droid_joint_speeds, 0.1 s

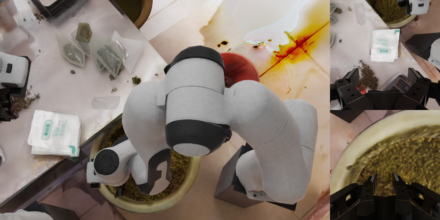R joints 4 35 10 -137 -37 169 -18, 108 70 366, 0 -2 -100, 98 -22 1, 29. L joints 28 -43 17 -150 11 109 33, 313 256 763, -1 -2 -100, -95 30 1, 85. Camera -106 -25 1648, 31 -9 -95, -27 -96 0

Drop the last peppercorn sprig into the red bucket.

[0.00, -0.01, 0.00, 0.00, 0.00, -0.01, 0.00, 0.80, 0.00, 0.00, 0.00, 0.00, 0.00, 0.00, 0.00, 0.00]
